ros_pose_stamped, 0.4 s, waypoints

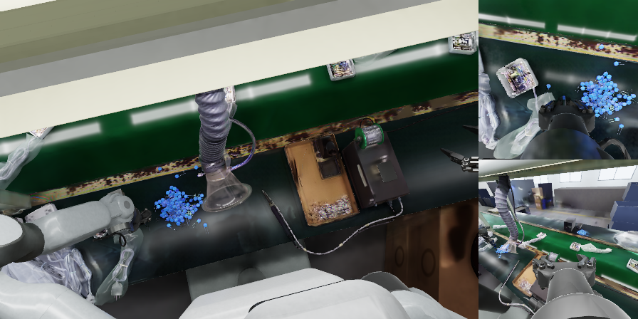R 292 -570 382, 70 41 -58, 48 -87 -4, 89. L 317 306 11, -1 0 -100, 17 -98 0, 10. Camera 171 12 1235, 22 -5 -97, -24 -97 0
right_pose: {position: {x: 0.2924, y: -0.5697, z: 0.3817}, orientation: {x: -0.862, y: -0.214, z: -0.440, w: 0.130}}
right_gripper: {position: 0.0894}
left_pose: {position: {x: 0.3171, y: 0.3065, z: 0.0107}, orientation: {x: 0.996, y: 0.087, z: -0.003, w: 0.000}}
left_gripper: {position: 0.0098}

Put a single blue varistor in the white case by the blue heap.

left_pose: {position: {x: 0.3228, y: 0.3267, z: 0.0455}, orientation: {x: 0.996, y: 0.087, z: -0.003, w: 0.000}}
left_gripper: {position: 0.0000}
